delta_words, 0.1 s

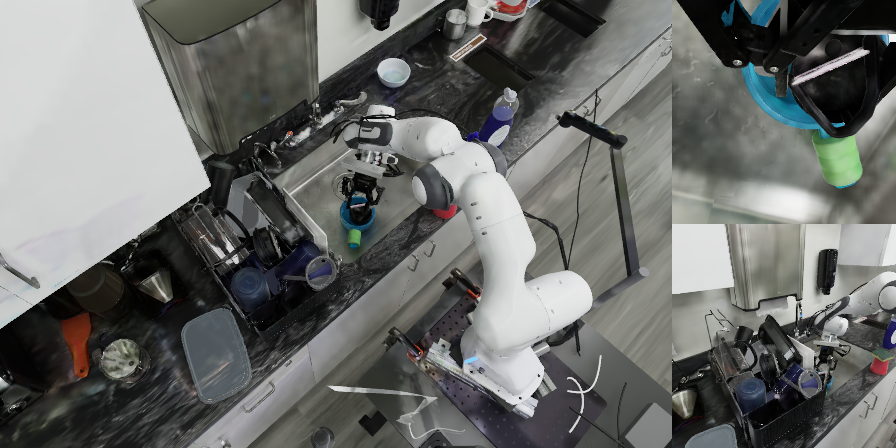R 72 1419 797, -20 73 -65, 90 -11 -41, 63. Camera 1354, 0 89 46, 100 0 0

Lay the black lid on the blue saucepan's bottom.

R left 4 down 26 away 8 tipaway 1 tipleft 1 close 40
